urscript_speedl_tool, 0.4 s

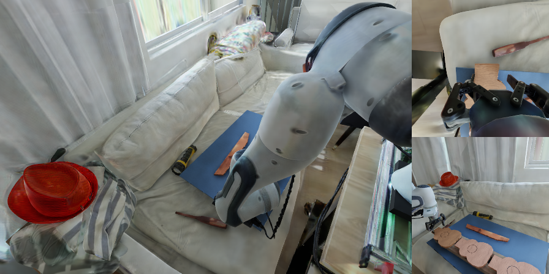R 80 759 365, -2 100 1, -82 -2 58, 89. Camera 856, -5 68 73, 100 7 0

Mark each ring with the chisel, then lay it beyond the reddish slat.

speedl(in_tool([0.042, 0.058, -0.049, -0.12, -0.09, -0.66]), a=5)
rq_move(15)
